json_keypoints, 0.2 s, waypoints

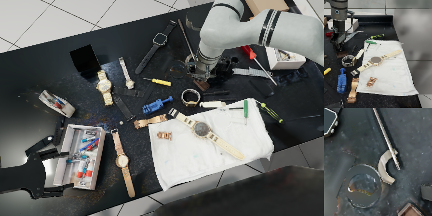R 440 -151 44, 17 -6 -98, -34 -94 0, 5. L 247 250 182, 0 -82 -58, -100 0 0, 62. Camera 130 65 703, 35 -11 -93, -29 -96 0
{"right": {"points": [420.5, -143.7, 162.0, 444.7, -139.2, 43.8, 436.1, -163.1, 43.9]}, "left": {"points": [247.8, 348.0, 251.2, 206.2, 250.2, 181.9, 288.7, 250.1, 181.6]}}

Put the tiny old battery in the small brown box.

{"right": {"points": [424.0, -148.3, 156.5, 447.8, -143.7, 38.3, 439.6, -166.1, 38.2]}, "left": {"points": [247.7, 347.9, 251.3, 206.2, 250.1, 181.9, 288.6, 250.0, 181.7]}}
